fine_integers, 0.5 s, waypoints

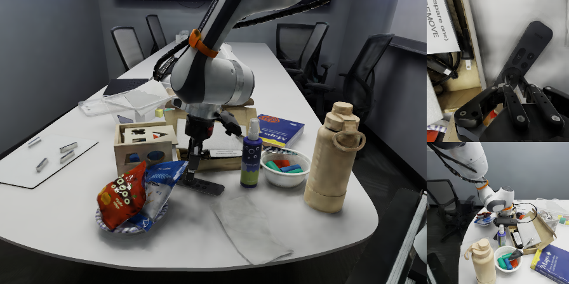R 569 113 34, 5 20 -98, -72 69 10, 21. Camera 83 564 452, 60 -67 -44, -74 -68 3
56942,11324,3381,-11722,27700,2504,2063

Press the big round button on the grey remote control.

56101,8939,15040,-11715,27750,2354,8732
